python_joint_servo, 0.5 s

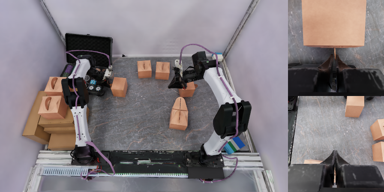R joints 8 100 91 -64 -62 -69, 333 -119 231, 0 89 -45, 100 -2 -4, 0. L joints 4 141 122 -82 44 105, 452 251 55, -8 -70 -71, -99 11 0, 4. Camera -139 -8 952, 50 3 -87, 2 -100 -2
right.servo_j([0.137, 1.739, 1.580, -1.112, -1.081, -1.202])
right.gripper.move(0.000)
left.servo_j([0.078, 2.459, 2.132, -1.423, 0.760, 1.839])
left.gripper.move(0.004)

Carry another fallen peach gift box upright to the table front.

right.servo_j([0.137, 1.739, 1.580, -1.112, -1.079, -1.202])
left.servo_j([0.066, 2.453, 2.241, -1.556, 0.755, 1.845])
left.gripper.move(0.000)
